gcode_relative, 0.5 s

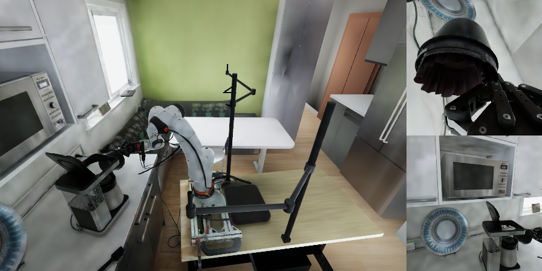R 574 -274 212, 86 49 17, -2 -29 96, 3. Camera 79 891 976, -8 -86 -50, -100 9 0

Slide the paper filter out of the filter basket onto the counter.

G91 G1 X0.4 Y-5.4 Z-11.7 A3.5 B-1.1 C-1.7 S0.4
